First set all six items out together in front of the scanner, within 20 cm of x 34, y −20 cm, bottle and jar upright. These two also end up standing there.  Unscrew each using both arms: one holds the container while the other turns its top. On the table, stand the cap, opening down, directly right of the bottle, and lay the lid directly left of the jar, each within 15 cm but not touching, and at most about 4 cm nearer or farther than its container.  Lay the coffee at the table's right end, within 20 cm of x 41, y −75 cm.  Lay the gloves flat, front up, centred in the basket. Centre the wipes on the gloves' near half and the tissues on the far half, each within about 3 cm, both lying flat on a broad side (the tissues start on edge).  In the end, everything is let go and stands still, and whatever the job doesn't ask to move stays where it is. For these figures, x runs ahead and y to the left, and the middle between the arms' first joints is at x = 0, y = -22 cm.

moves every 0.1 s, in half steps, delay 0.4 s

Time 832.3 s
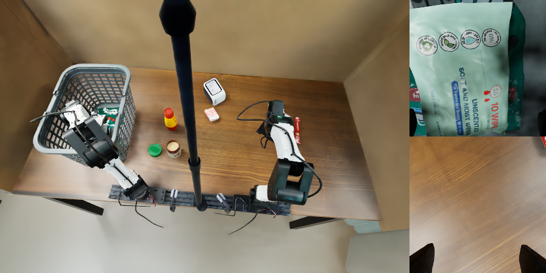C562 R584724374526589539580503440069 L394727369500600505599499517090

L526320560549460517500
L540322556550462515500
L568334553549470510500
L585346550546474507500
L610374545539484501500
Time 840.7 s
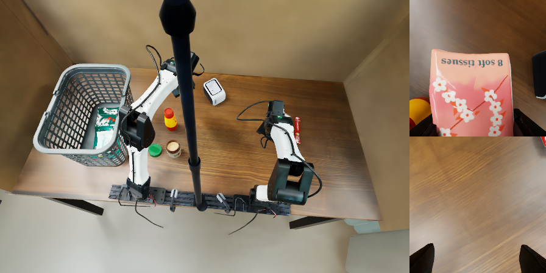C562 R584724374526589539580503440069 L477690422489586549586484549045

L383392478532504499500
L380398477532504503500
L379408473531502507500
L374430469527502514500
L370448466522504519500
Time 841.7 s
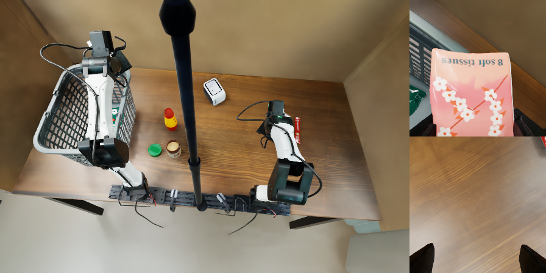C562 R584724374526589539580503440069 L420656418478565572581470551045

L450624477478528510500
L468642480476532505500
L476652482473532500500
L487664481474532496500
L491666481474534495500
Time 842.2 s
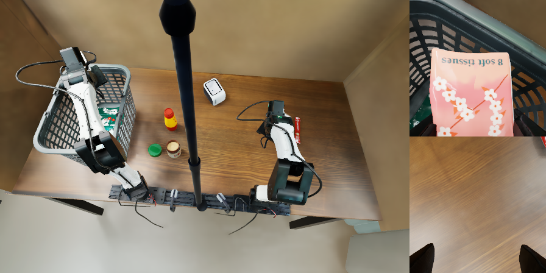C562 R584724374526589539580503440069 L395673412472570566584484552045

L500660477477532493500
L502652478481532492500
L510630480485526494500
L515608486490522493500
L517580491497516495500
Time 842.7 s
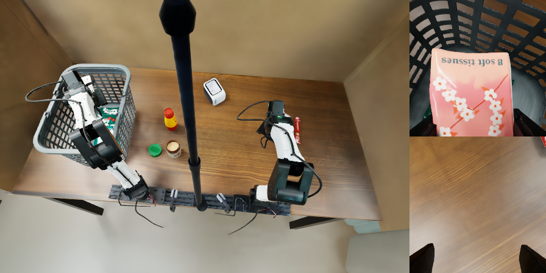C562 R584724374526589539580503440069 L387705407481581555591493541045

L518564495502510494500
L516550494502506494500
L518544495500506494500
L516530494502504494500
L516518494502504494500
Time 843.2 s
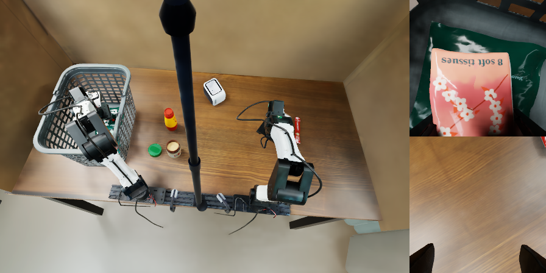C562 R584724374526589539580503440069 L386728404489586549595495531045

L516512494502504494500
L516510496502504494500
L516510496502502494500
L516510496502502494500
L513506498504502495500
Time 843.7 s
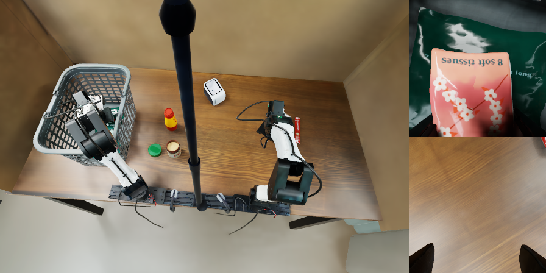C562 R584724374526589539580503440069 L387734404489587549595495530045

L508502500
L504498501
L500496500
L498496499
L498496499
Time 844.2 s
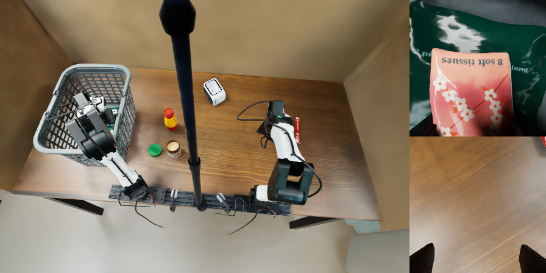C562 R584724374526589539580503440069 L389735403492587549596493528045

L498494499
L500494500
L499494502
L498494501
L498494501
L498494501500500500525
L498494501500500500525
L498494501499500502514
L499494502
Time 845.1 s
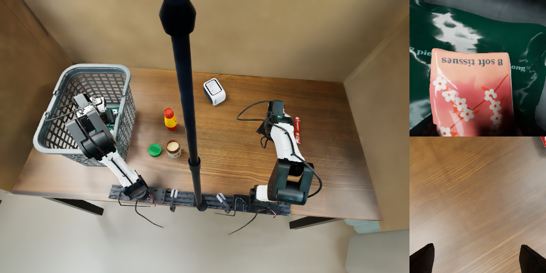C562 R584724374526589539580503440069 L389735403493587549596492528045

L499494502
L499494502
L498492501
L497492503
L496492505
L496492505
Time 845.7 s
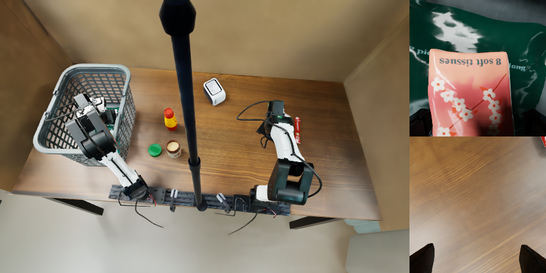C562 R584724374526589539580503440069 L389736403493587549596492528069

L494492505
L495492503
L497494503
hold
hold
hold
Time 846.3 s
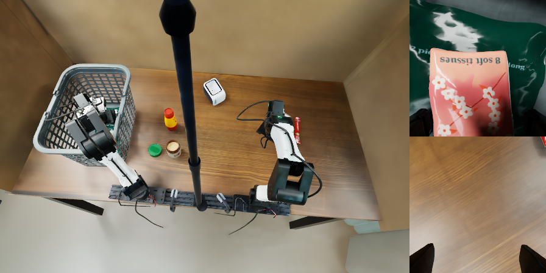C562 R584724374526589539580503440069 L389735403493587549596492528069

hold
L501468490
L502434480
L502388473503496505500
L498360472503492509500
L499354462501486511500
L498360458497482512500
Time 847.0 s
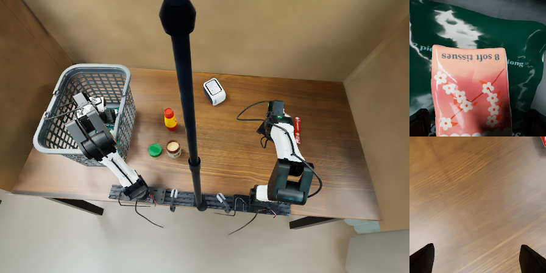C562 R584724374526589539580503440069 L390733401494588547595491529069

L502368451496478513500
L504370451497476516500
L507372448499476516500
L508374450501478517500
L506392458504480516500
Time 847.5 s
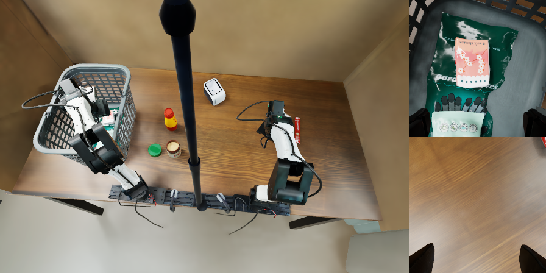C562 R584724374526589539580503440069 L392704393488589545594496534069

L504410464504482514500
L501454482502488509500
L499486496499492504500
L497508503496496499500
L498514506495496496500
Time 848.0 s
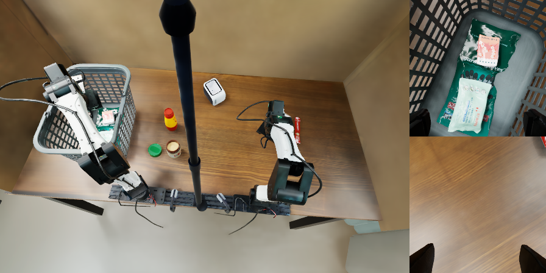C562 R584724374526589539580503440069 L394676382473586543589506545069

L498512508
L498514508
L498514508
L498514508
L498510506
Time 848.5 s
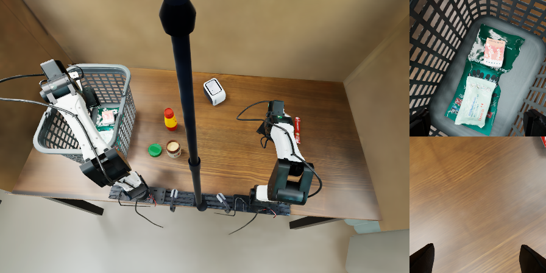C562 R584724374526589539580503440069 L395671380468584543587508548069

L499506502
hold
hold
hold
hold
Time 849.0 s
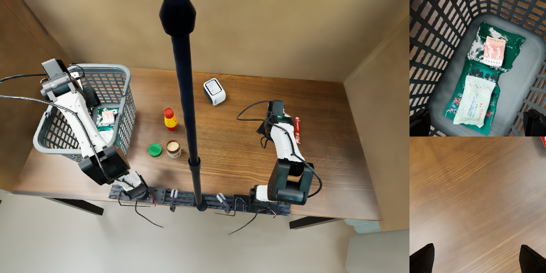C562 R584724374526589539580503440069 L394672381469585542587508549069

hold
hold
hold
hold
hold
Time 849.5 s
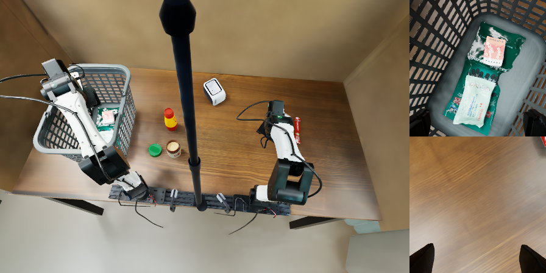C562 R584724374526589539580503440069 L394672381469585541587508549069

hold
hold
hold
hold
hold
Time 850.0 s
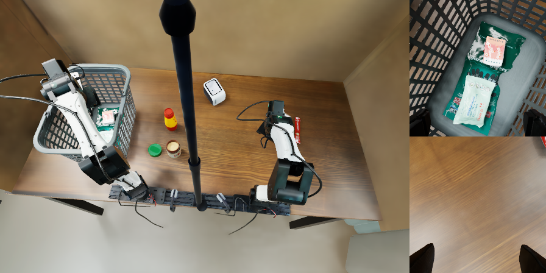C562 R584724374526589539580503440069 L394672381469585541587508549069

done
